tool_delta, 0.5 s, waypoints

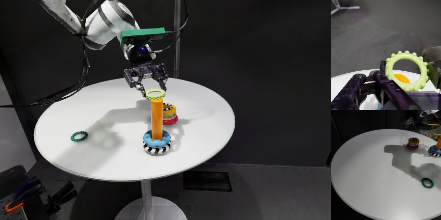R -35 258 579, 37 53 -76, -90 1 -43, 65. Camera 482, 0 49 87, 100 1 0

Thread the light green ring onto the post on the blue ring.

R491492495499500499481
